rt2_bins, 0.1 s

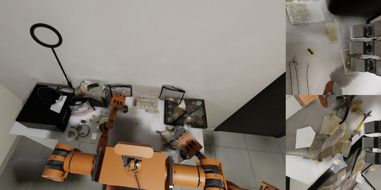R 257 -337 98, 11 -16 -98, -99 10 -13, 87, tips -129 -41 141, -190 -138 127, -167 -168 125, -143 -195 111. L 561 204 26, -24 8 -97, 74 66 -12, 51, tips -134 59 130, -145 116 125, -121 144 126, -95 168 117. Camera -89 -36 1356, 53 4 -85, 10 -99 2

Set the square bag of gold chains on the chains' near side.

0 128 128 128 128 128 128 62 128 128 128 128 128 128 128 128 128 128 128 128 125 124 128 127 128 128 149 128 128 128 128 128 128 128 128 128 128 128 128
